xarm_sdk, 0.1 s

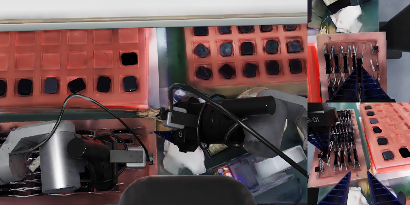R 280 -5 123, 9 77 -63, 99 -12 -1, 37. L 186 91 90, -4 -35 -94, -100 0 4, 9. Camera 142 9 1062, 20 0 -98, -2 -100 0
right.set_servo_cartesian([280.1, -5.2, 122.6, -179.5, -51.0, 82.7])
right.set_gripper_position(307)
left.set_servo_cartesian([185.7, 91.0, 90.3, 177.7, -20.4, -89.4])
left.set_gripper_position(75)

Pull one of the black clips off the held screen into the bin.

right.set_servo_cartesian([269.1, -0.3, 120.5, -179.4, -54.6, 84.6])
right.set_gripper_position(296)
left.set_servo_cartesian([200.9, 95.0, 93.3, 178.4, -24.2, -89.2])
left.set_gripper_position(0)
